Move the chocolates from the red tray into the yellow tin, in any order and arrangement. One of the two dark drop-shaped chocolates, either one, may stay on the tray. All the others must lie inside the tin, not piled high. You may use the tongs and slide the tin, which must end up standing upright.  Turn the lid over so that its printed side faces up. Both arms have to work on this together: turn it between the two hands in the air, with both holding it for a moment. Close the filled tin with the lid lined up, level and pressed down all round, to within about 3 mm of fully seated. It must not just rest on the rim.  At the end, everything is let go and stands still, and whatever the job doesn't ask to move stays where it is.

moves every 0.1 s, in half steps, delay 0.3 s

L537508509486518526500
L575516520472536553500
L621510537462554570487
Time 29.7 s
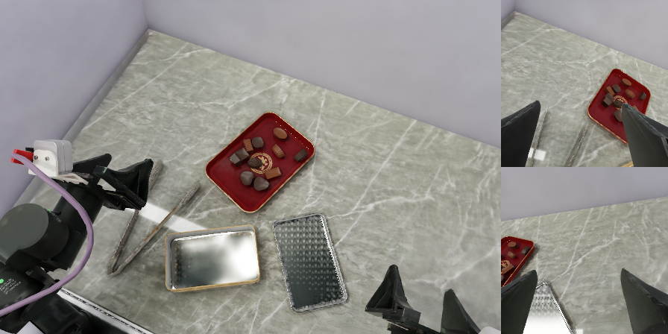C567 R565637263537500593591519464088 L447634313527510596592469477089

L645512547459564578487
L653528544462568575477
L648534539464570570485
L647554531465570563477
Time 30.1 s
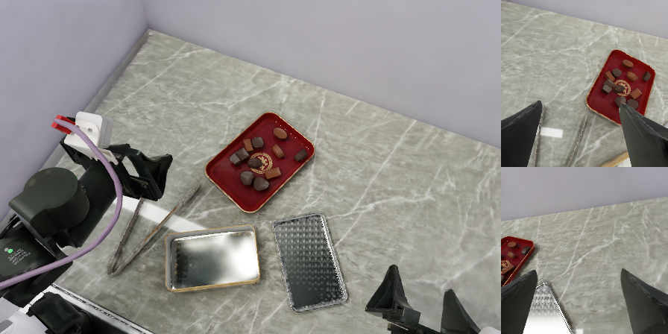C567 R565637263537500593591519464088 L459635318536530588593485467081

L642572527466570560486
L633596511466568555478
L625608499464568552486
L613620487466564545484
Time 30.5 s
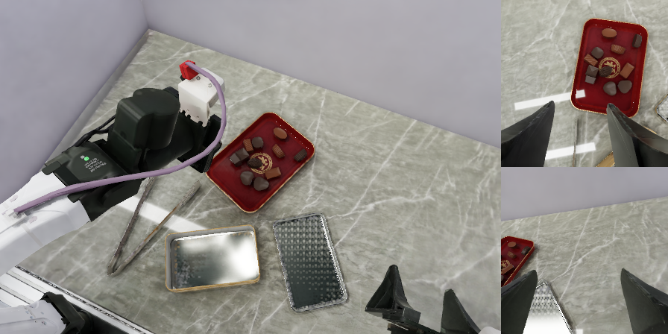C567 R565637263537500593591519464088 L484641328547559566579505439054

L604626482466562540492
L584628477468554535495
L572624475471546529500
L540604481480528523500
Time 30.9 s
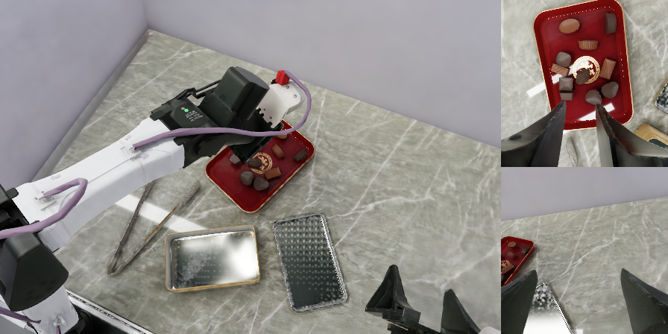C567 R565637263537500593591519464088 L505659331546580539555509417032

L516582492485514516500
L503540497493506508500
L504508500
L507490501
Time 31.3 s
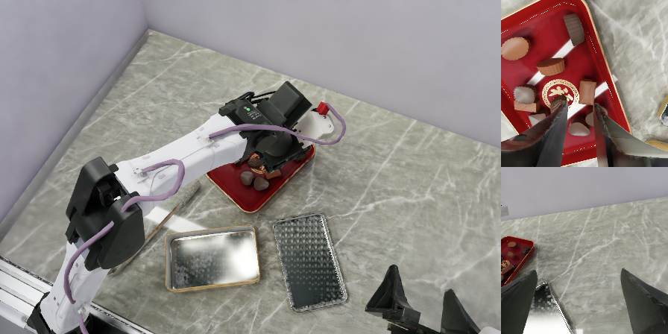C567 R565637263537500593591519464088 L516682329537591518537503407030

L507488501
L507488501
L507488501
L505490502
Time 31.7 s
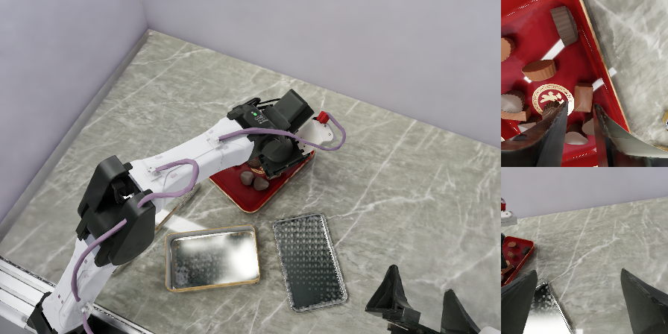C567 R565637263537500593591519464088 L516685329535592517537503407030

L502494499
hold
L498504496
L499504498
hold
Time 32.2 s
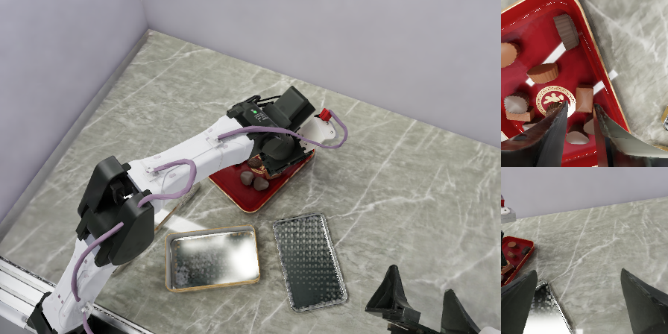C567 R565637263537500593591519464088 L517683329537591517536503407030

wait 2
L499520498497500503506
L497538497494500507506
L494550496493500510500
L490554493492498510500
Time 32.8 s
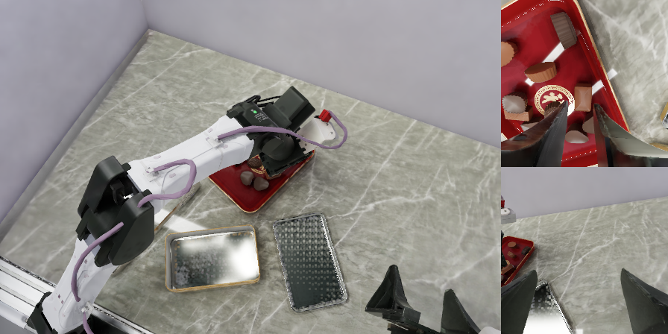C567 R565637263537500593591519464088 L517683329537591516535503406030

L490546493493500508500
L493538494494498507500
L493534494494500507500
L493538494494500507500
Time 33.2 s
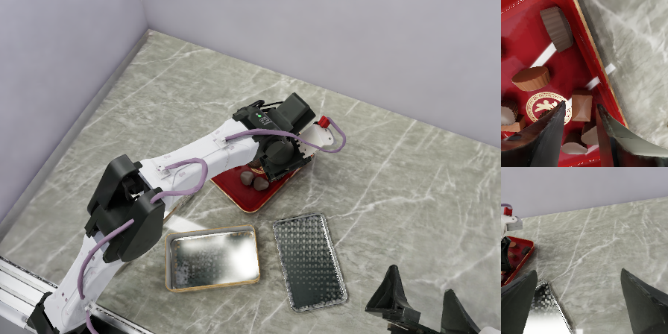C567 R565637263537500593591519464088 L516690328533593513535501406035

L494530496496498506474
L493530494496498506474
L491530495496498506482
L489530496496498506489
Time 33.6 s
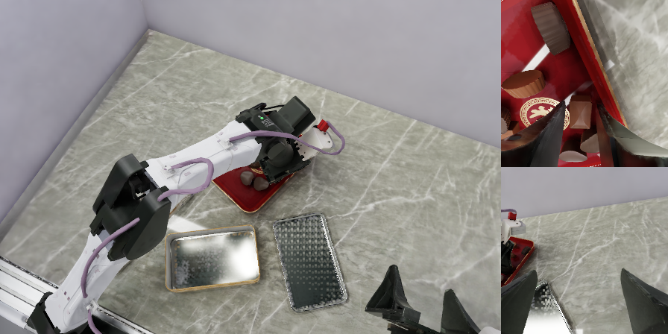C567 R565637263537500593591519464088 L516692328532594512535500406031

L489530496496498506489
L489528496496498506489
L502454504507500492490
L513378509519500478490
L502330475521510468490
L490284441522518457490
L461276397521526451490
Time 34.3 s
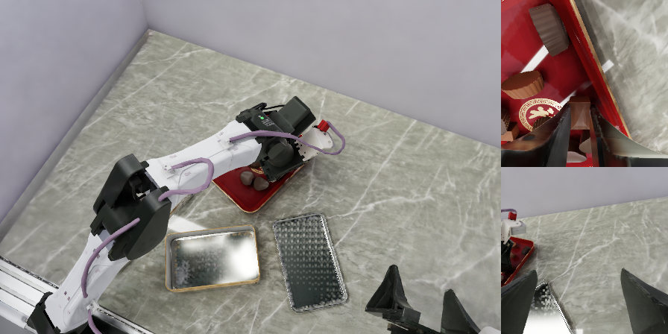C567 R565637263537500593591519464088 L516692328532594511535499406021

L445290371518530448490
L423352348514532454490
L411406341508532461490
L398460342504532465490
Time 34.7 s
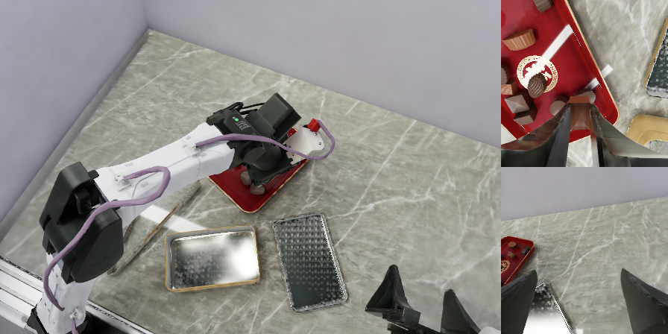C567 R565637263537500593591519464088 L508675317541590512530499405021

L395486346503532468490
L405508366502528471490
L418524381502524475490
L446540421496516486490
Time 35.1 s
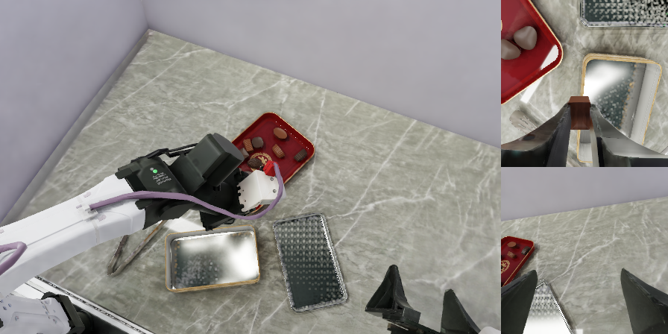C567 R565637263537500593591519464088 L489666291552585505517495402021

L461552450489508501490
L489530481494504501490
L503510492
L509492496502504490490
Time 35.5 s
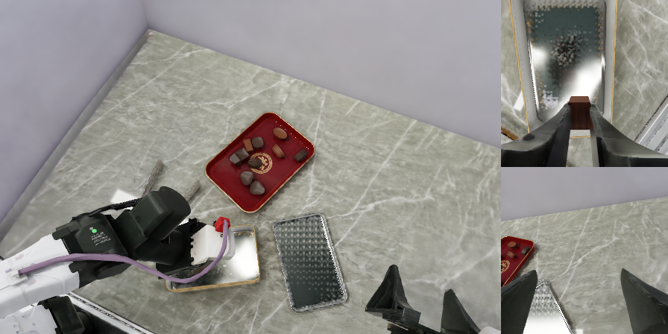C567 R565637263537500593591519464088 L472675272554584495508489401021

L511486499504504489490
L508488498504504489490
L508488498504504489490
L507488497502504490490
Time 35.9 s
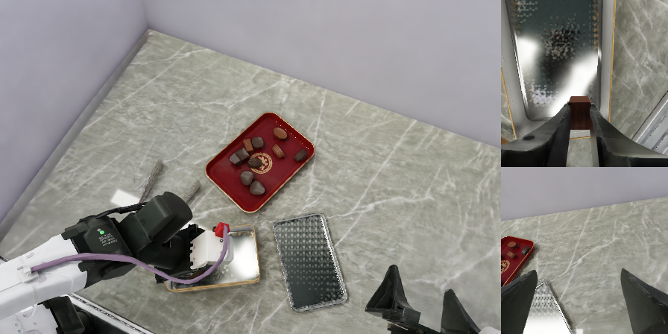C567 R565637263537500593591519464088 L471678271552585493508487401021

L505488497503502492490
L504488500503502492490
L503494501
hold
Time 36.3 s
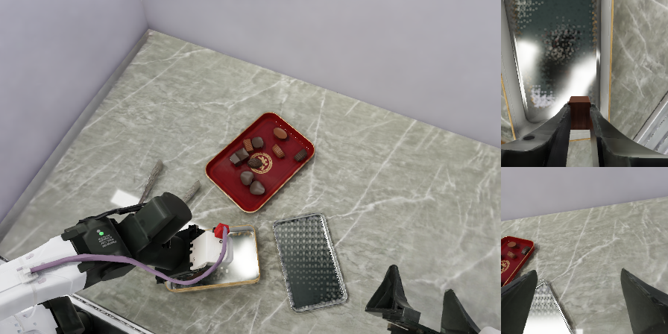C567 R565637263537500593591519464088 L472677271553584493507487401021

hold
hold
hold
L494524496492498512490
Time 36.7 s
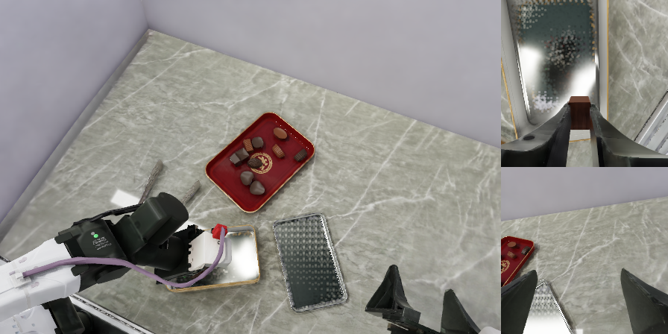C567 R565637263537500593591519464088 L473676271556582493506488401021

L490546493487498519490
L483572488480498529490
L478584486476498533490
L478574486479498530490
L478562486481498526490
L484542490487498519490
L487530491490498516490
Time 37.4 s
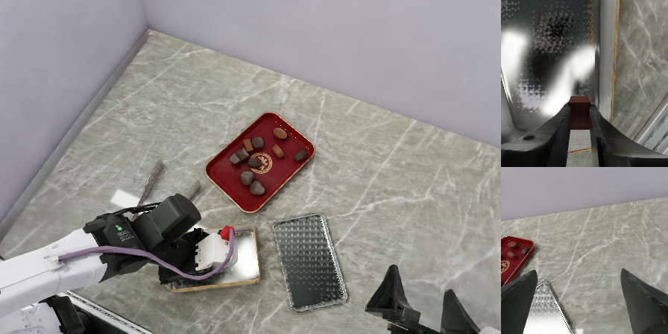C567 R565637263537500593591519464088 L470685269545588485508480402021

L491518495493498510514
L494508496496498506508
L508460507511498486506
L523414525530496469500
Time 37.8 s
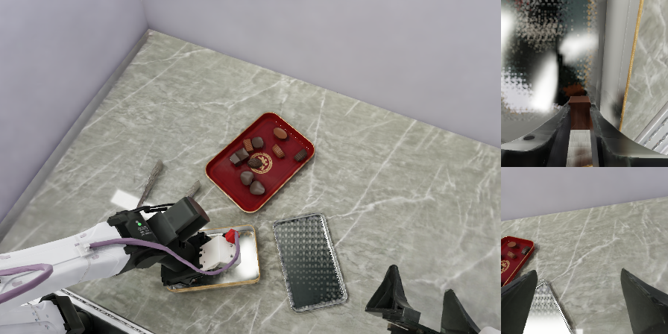C567 R565637263537500593591519464088 L469691268538590480510475404021

L542356562544482457500
L560320596551468454500
L579352633537454476500
L591392658519444493500
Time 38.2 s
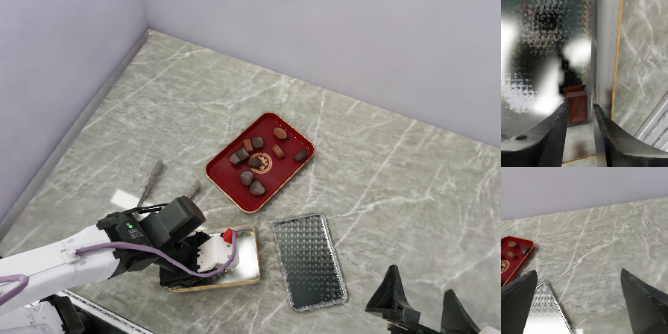C567 R565637263537500593591519464088 L471685269547587484507479403029

L595442676507436506508
L591470683501434511508
L588482686503434507512
L589484692505432502507
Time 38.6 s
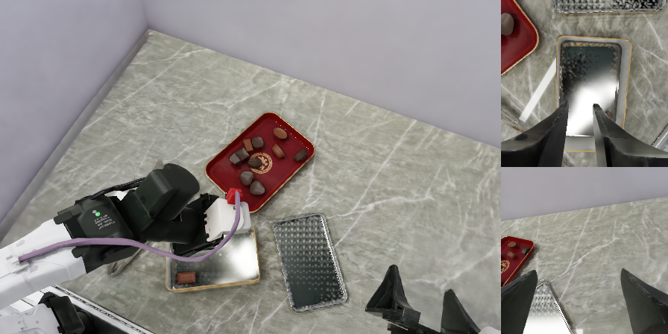C567 R565637263537500593591519464088 L486661286563577508518496402029

L579504695504430500511
L571522696504430500507
L560546695504430498506
L552560692505430497500
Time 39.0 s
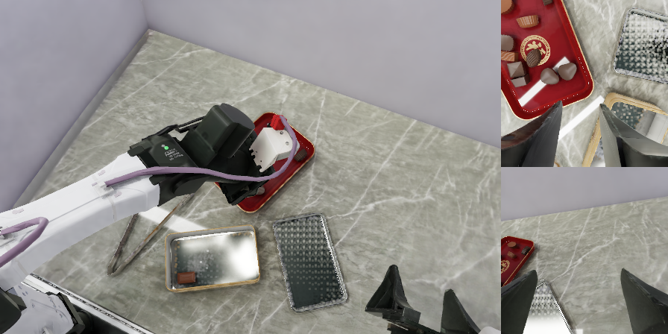C567 R565637263537500593591519464088 L504659313557578525543498410043

L533576672504436498500
L521586651504442500500
L510584597499462503500
L507578552496478506500
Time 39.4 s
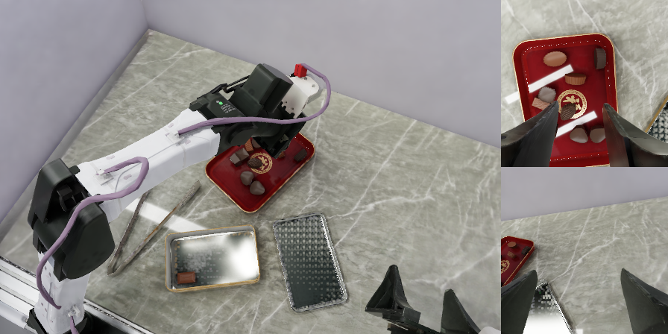C567 R565637263537500593591519464088 L518667341550576541565498424050

L497548521496488506500
L496518515502490504500
L493498514503490501500
L494494516503490501500
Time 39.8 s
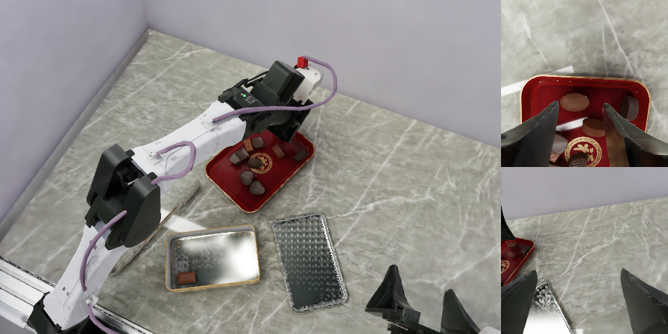C567 R565637263537500593591519464088 L522681355544577546575498433050

L496494515504490500500
L494494516504490500500
L493498514503490501500
L494498511503492501500
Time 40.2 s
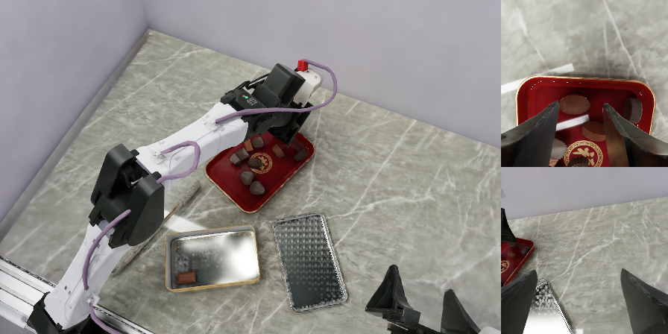C567 R565637263537500593591519464088 L522683355543578546575498433050

L497500508503494501500
L495508504
L496510502
L497510499
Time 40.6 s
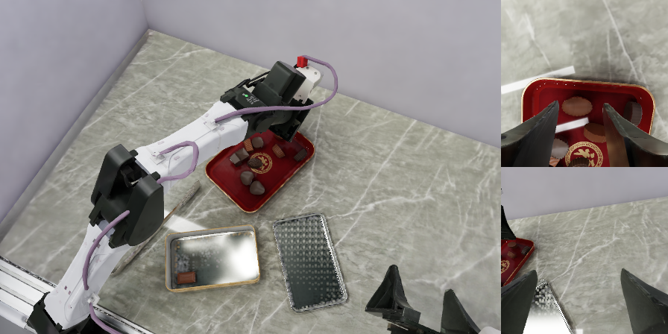C567 R565637263537500593591519464088 L522681356542577548577499436050

L499504498
hold
hold
hold
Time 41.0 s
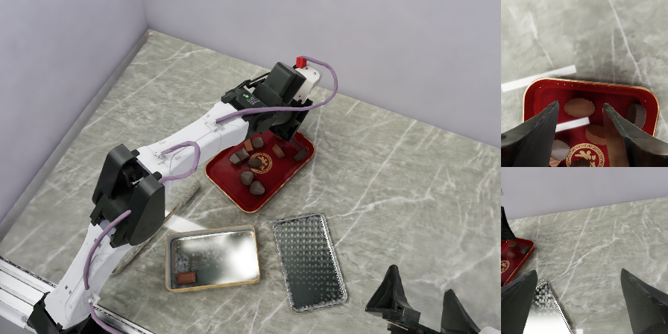C567 R565637263537500593591519464088 L521682356540577549578499437050

L499518498496500502500
L498538496494500505500
L496550495492500506500
L495554494492500506500
L492550493492500506500
L494544492492500506500
L492548493492500506500
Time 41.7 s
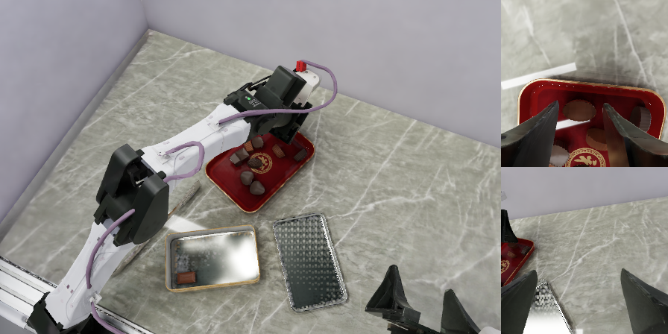C567 R565637263537500593591519464088 L521687356539579548578500437050

L491554491491500509500
L494538492494500505477
L494536492494500505477
L491536491492500506483
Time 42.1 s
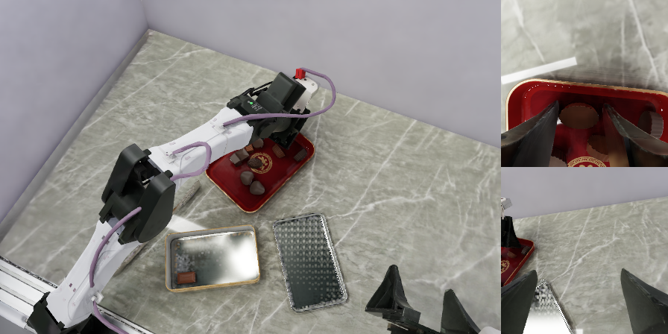C567 R565637263537500593591519464088 L521692356537581546578500437050

L490538489493500508490
L490536489493500508490
L489538490493500508490
L498454496505502496490
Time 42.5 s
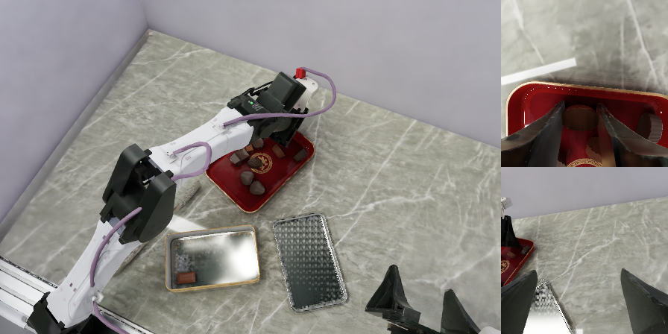C567 R565637263537500593591519464088 L521692356538580546578500437037

L509372505517504485490
L523334454526524484490
L537296404532544483490
L536288349537562485490
L549290321544574480490
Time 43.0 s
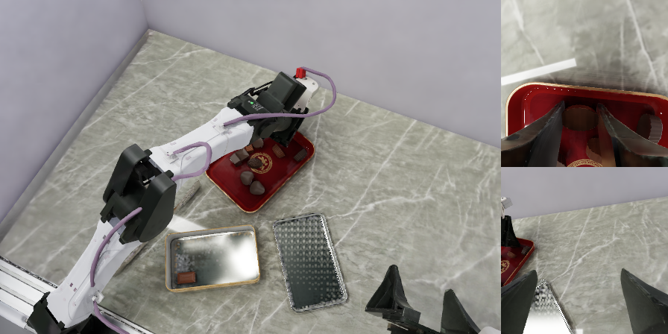C567 R565637263537500593591519464088 L521691356537581546578500437037

L527334302540578481490
L500380301535574486490
L466424313533570489490
L448444321530568488490
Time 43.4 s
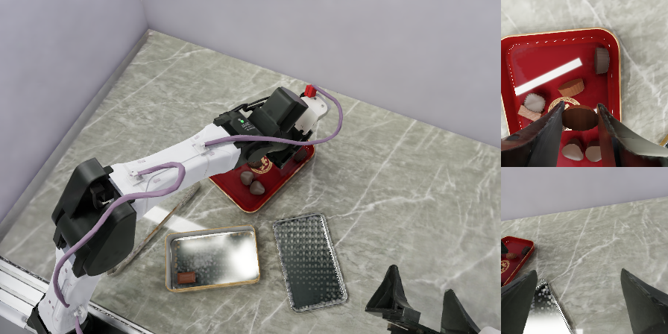C567 R565637263537500593591519464088 L519675332546579541561506421037

L440462343525562488490
L444472361523556487490
L462494409515538491490
L472518445506522499490
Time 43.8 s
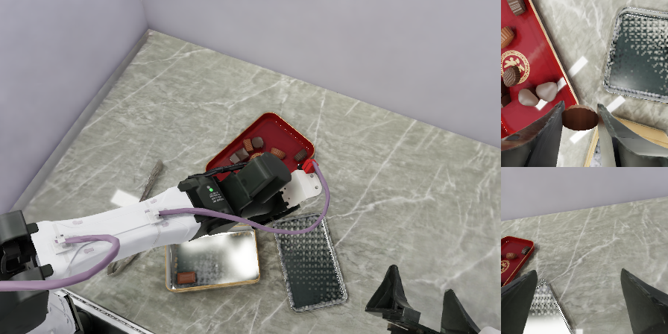C567 R565637263537500593591519464088 L509673300553579530532514406037

L497504479505512496490
L508488494505508491490
L515480500506508489490
L515478500506508489490
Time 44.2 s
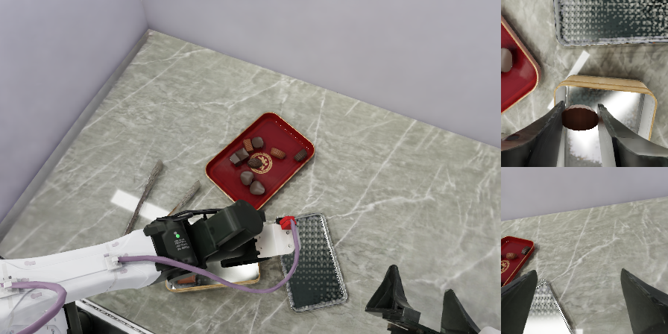C567 R565637263537500593591519464088 L499678285554581523515517403037

L515478500506508489490
L514480498506508489490
L513480499506506489490
L509482496505506491490
L510480498503504492490
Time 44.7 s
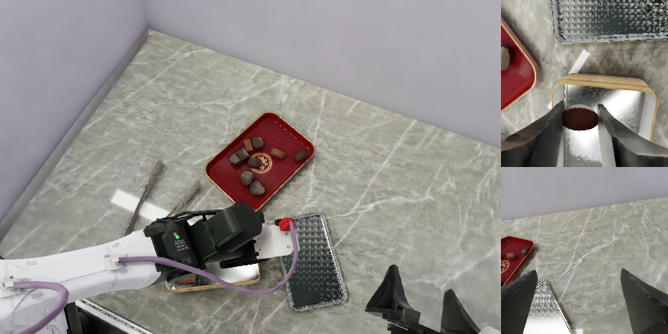C567 R565637263537500593591519464088 L499678285554581523515517403037

L508478498501502493490
L504484500
L502490499
L502496499
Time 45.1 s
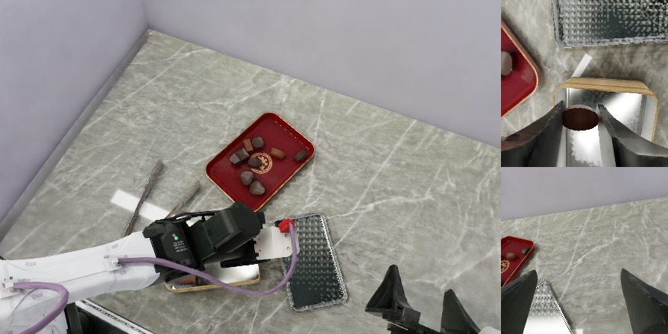C567 R565637263537500593591519464088 L500678285556579523513519403037

hold
hold
L497524499497500508490
L495546498493500514490
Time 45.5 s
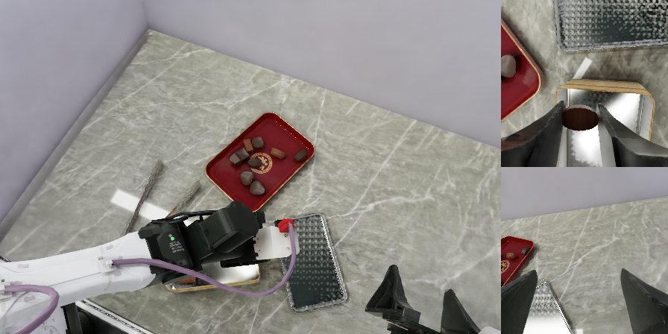C567 R565637263537500593591519464088 L500676285558578523513519403037

L489570496492500521490
L484592494488498527490
L483590492488500527490
L482576495490498522490
L485558496493498519490
L488550497494498516490
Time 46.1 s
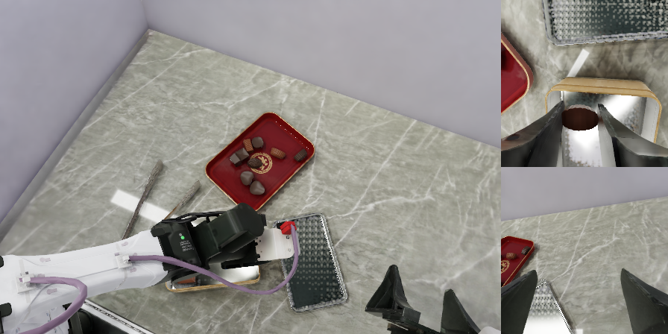C567 R565637263537500593591519464088 L499684284552583520512516402037

L490538498494498511514
L493528499497498508507
L504466505505498491505
L517412508511500477500
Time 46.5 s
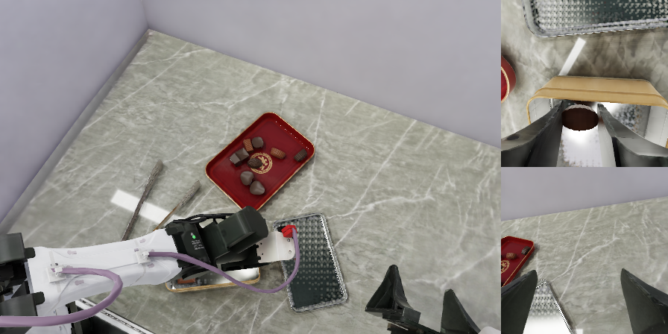C567 R565637263537500593591519464088 L498690283547587518511514402038

L531364534510490469500
L544334557505480467500
L563386599491470485500
L566456633478462504500
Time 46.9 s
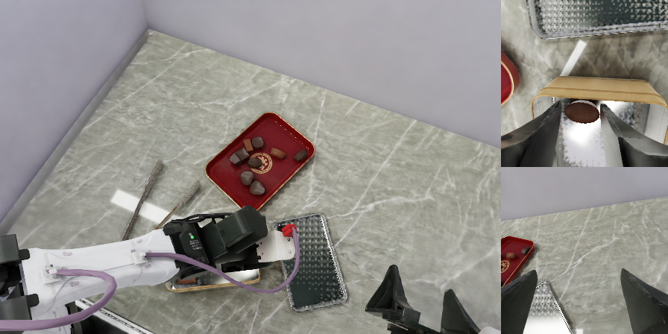C567 R565637263537500593591519464088 L499685284551584519511516402044

L555526653468458517500
L538574654462458527500
L517582651462458522504
L512568653466458516500
